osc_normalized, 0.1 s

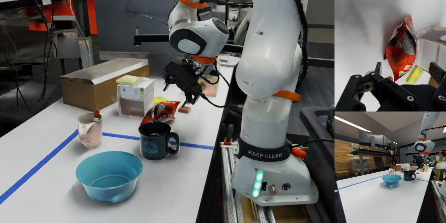R 260 -370 112, 45 -32 -84, 77 -33 54, 88. Camera 161 746 551, 10 -91 -40, -99 -11 0

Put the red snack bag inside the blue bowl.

[0.000, 0.000, 0.000, 0.000, 0.000, 0.000, -1.00]
